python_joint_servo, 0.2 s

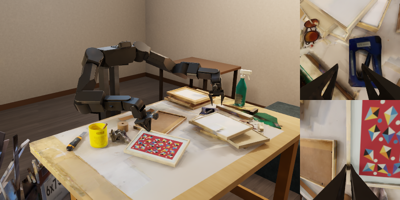R joints -51 35 57 -83 -75 -17 71, 521 -168 67, 18 36 -92, 34 -90 -29, 9. L joints 57 -43 -29 38 16 -75 -25, 567 424 87, 41 -41 -81, -84 -52 -15, 59. Camera 1662 -1186 806, -70 63 -34, 67 74 0
right.servo_j([-0.899, 0.613, 1.002, -1.446, -1.312, -0.301, 1.241])
right.gripper.move(0.009)
left.servo_j([0.989, -0.759, -0.505, 0.655, 0.276, -1.310, -0.439])
left.gripper.move(0.059)

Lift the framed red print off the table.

right.gripper.move(0.000)
left.servo_j([1.007, -0.728, -0.528, 0.602, 0.257, -1.317, -0.449])
left.gripper.move(0.061)
